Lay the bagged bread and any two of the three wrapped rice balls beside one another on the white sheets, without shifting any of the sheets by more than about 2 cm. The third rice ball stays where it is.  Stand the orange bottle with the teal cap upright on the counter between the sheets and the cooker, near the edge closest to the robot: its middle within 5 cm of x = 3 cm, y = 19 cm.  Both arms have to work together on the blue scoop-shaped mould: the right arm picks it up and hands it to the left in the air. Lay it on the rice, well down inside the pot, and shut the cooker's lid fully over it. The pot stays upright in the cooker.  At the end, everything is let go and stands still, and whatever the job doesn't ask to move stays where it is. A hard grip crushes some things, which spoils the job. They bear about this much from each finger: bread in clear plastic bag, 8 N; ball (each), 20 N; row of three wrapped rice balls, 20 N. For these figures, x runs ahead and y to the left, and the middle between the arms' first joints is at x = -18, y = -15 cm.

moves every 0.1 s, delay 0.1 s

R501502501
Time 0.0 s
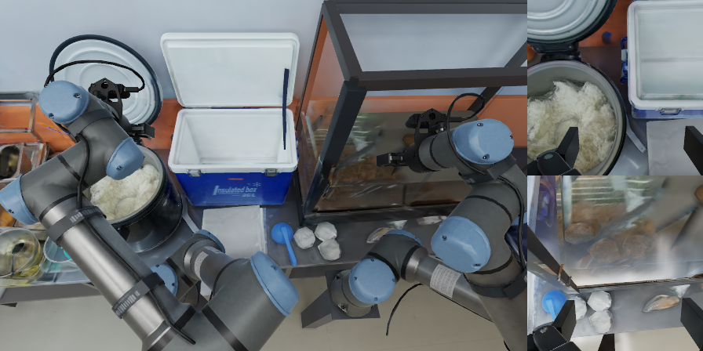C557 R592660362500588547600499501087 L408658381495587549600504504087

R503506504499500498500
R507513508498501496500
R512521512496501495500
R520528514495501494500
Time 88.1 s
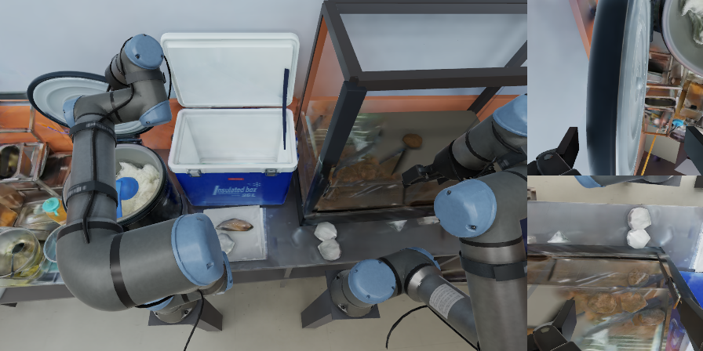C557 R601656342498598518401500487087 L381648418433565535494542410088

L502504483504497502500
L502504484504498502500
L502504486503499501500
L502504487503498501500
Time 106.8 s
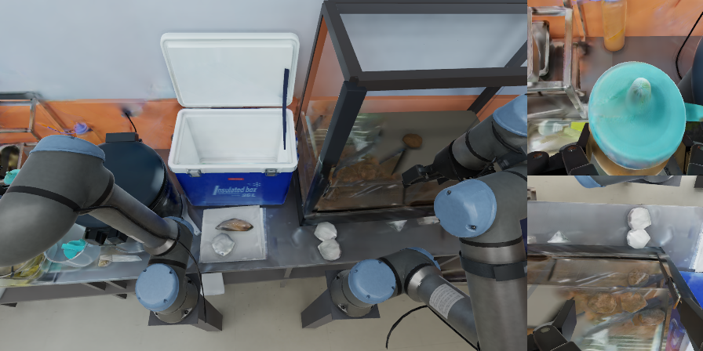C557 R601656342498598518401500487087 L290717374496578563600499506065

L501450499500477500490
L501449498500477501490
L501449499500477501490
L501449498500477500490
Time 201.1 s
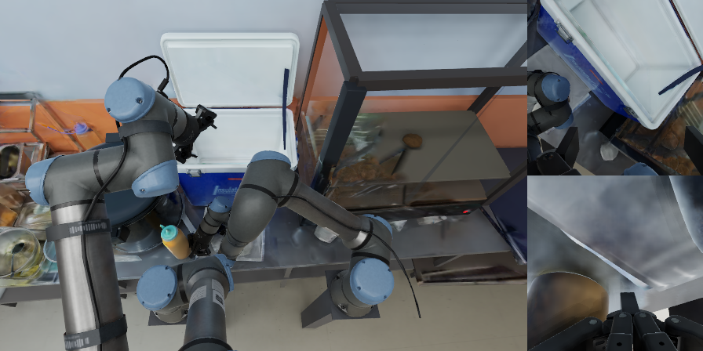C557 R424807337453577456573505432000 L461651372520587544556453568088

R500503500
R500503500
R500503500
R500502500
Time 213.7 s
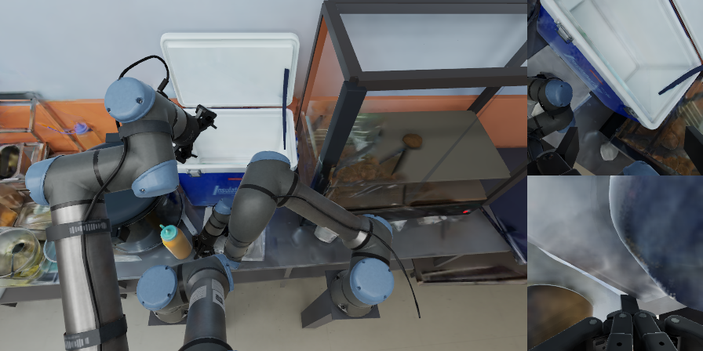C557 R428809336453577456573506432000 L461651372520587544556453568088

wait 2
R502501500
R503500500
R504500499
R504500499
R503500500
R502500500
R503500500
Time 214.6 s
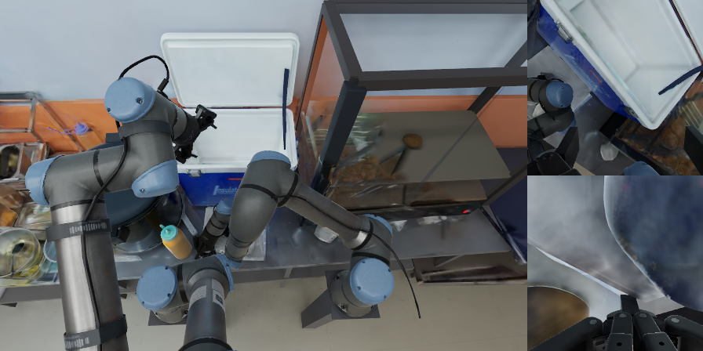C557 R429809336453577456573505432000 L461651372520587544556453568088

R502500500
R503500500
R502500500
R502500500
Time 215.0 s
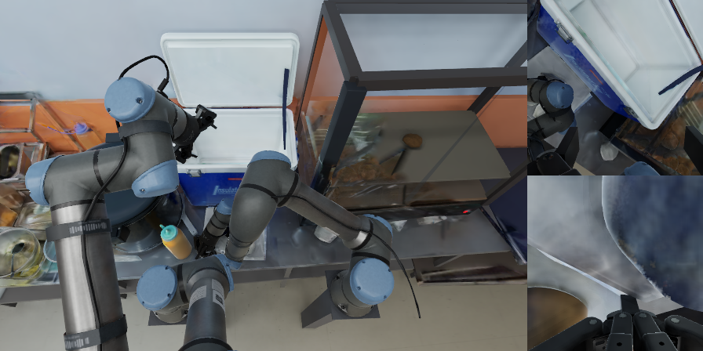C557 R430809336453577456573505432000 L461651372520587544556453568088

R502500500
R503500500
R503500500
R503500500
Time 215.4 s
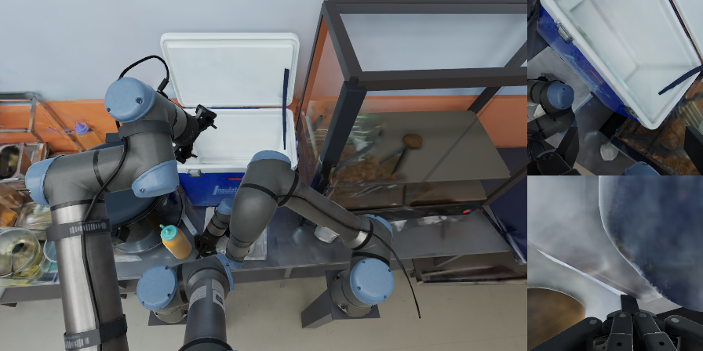C557 R431809336453577456573505432000 L461651372520587544556453568088

R503500499
R502500500
hold
hold
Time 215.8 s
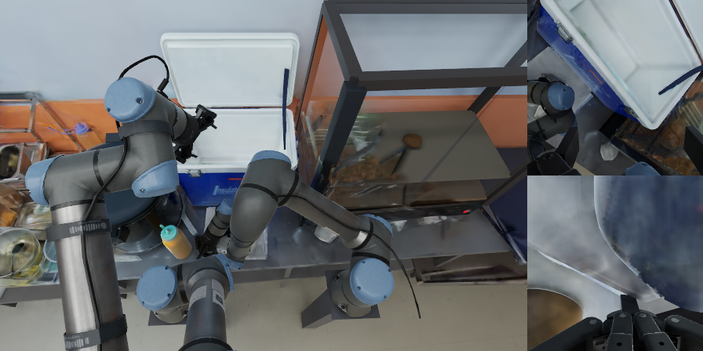C557 R432809336453577456573505432000 L461651372520587544556453568088

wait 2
R499498500
R498497500
R498491500
R498486500
R503468502
R508455504
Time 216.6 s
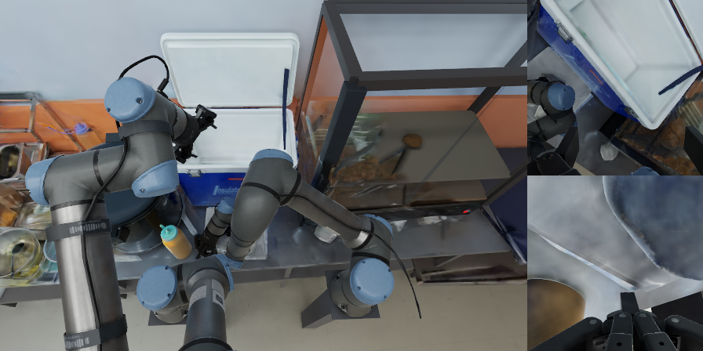C557 R431805336453577456573505432000 L461651372520587544556453568088

R518452511500500500540
R526461515500500500540
R531467519500500500540
R531467518500500501540
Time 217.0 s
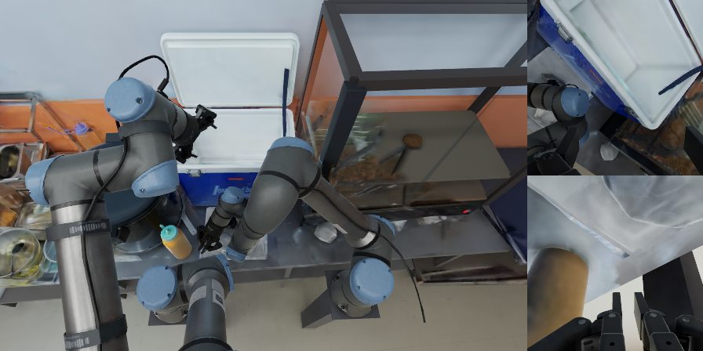C557 R438790340454577456573505432020 L461651372520587544556453568088

R531467519500500501540
R531467518500500500540
R519479512500500500536
R507491505500500500524
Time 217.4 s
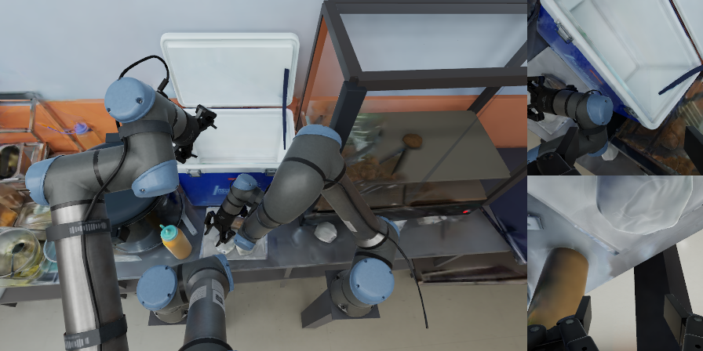C557 R450777348453577456573505432076 L461651372520587544556453568088

R500500500500500500511
hold
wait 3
R503497500500501499500
R511491500500505494500
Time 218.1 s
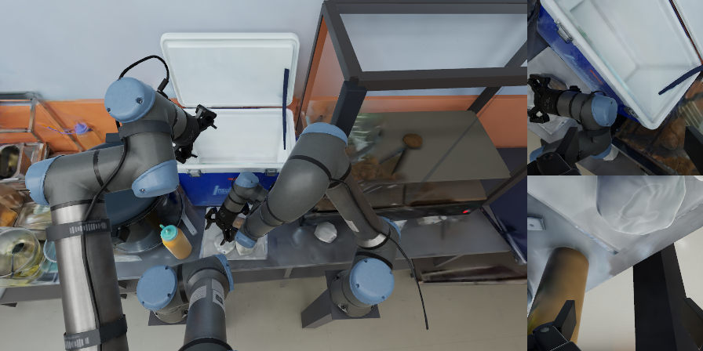C557 R450778348453577456573505432087 L461651372520587544556453568088

R525482501501511487500
R541474501502516481500
R557470501503521477500
R572469500504524475500
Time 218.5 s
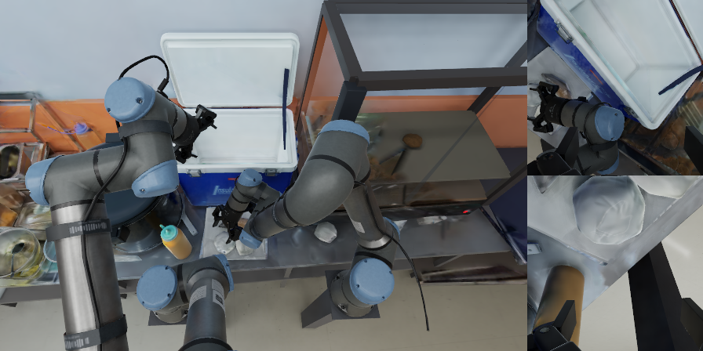C557 R464769349464587466559493419087 L461651372520587544556453568088

R584470500507526475500
R591473500509526476500
R593478501510525478500
R589484501511523480500
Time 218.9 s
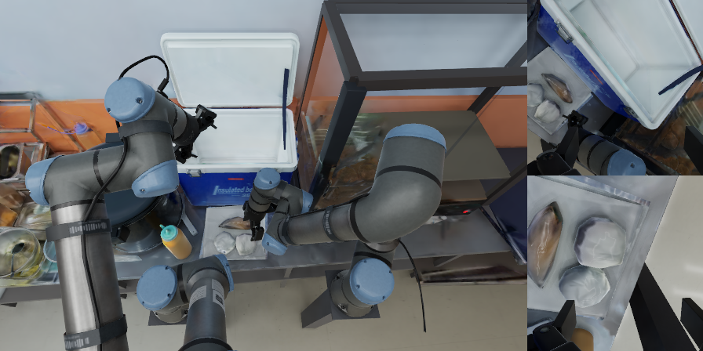C557 R492760350482597483530489405087 L461651372520587544556453568088

R579489502511520484500
R562493502509515488500
R539496502505509493500
R517499501502504497500
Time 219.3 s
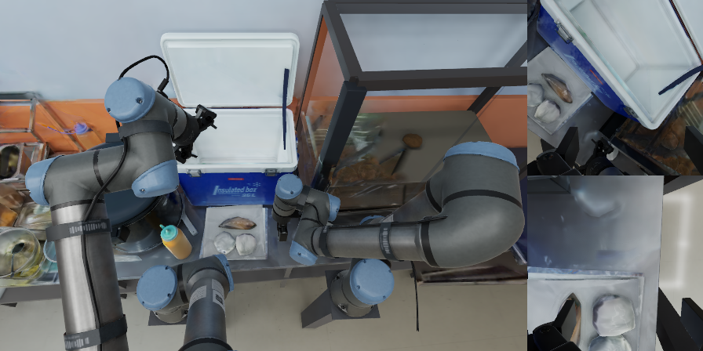C557 R518756351498600499506499400087 L461651372520587544556453568088

R504500500
hold
hold
hold
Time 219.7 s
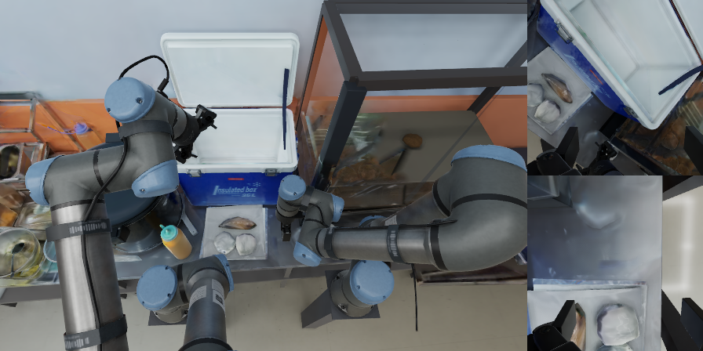C557 R521756352500600500503500400087 L461651372520587544556453568088

hold
hold
hold
hold
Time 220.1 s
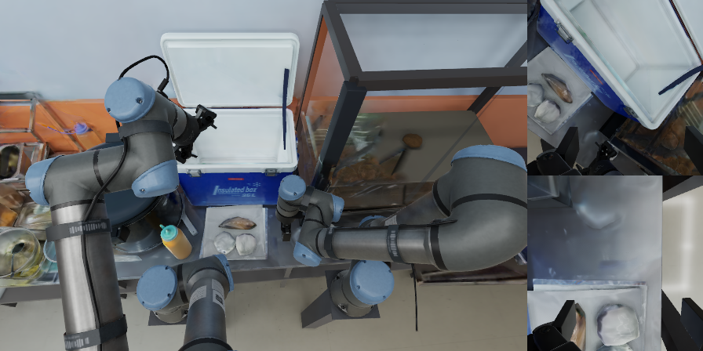C557 R521756352500600500503500400087 L461651372520587544556453568088

hold
hold
hold
hold
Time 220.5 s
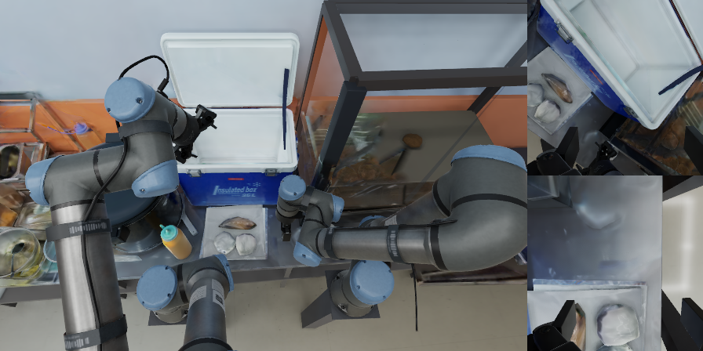C557 R521756352500600500503500400087 L461651372520587544556453568088

hold
hold
hold
hold
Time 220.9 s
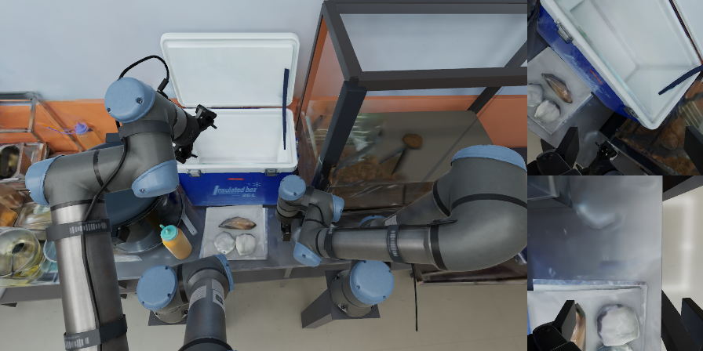C557 R521756352500600500503500400087 L461651372520587544556453568088

done
